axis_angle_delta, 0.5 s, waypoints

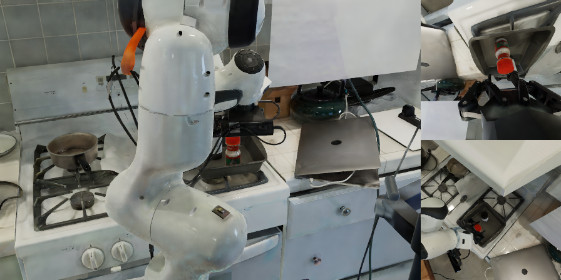R 596 -139 155, 60 4 -80, -7 100 -1, 56. Camera -571 -57 748, 88 -1 -48, -1 -100 0

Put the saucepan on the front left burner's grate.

position: -1.4 21.0 2.7; rotation: -0.21 0.83 0.52 19.5; gripper: 5.0
